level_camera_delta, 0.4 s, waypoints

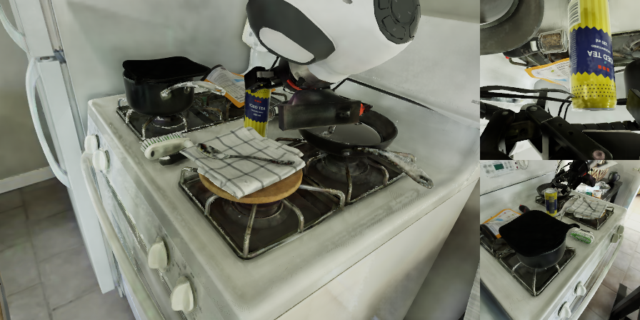R 73 211 620, -25 53 81, -96 -2 -28, 82. Camera 351, 2 53 85, 100 -4 0

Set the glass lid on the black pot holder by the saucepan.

R543475474463547513494
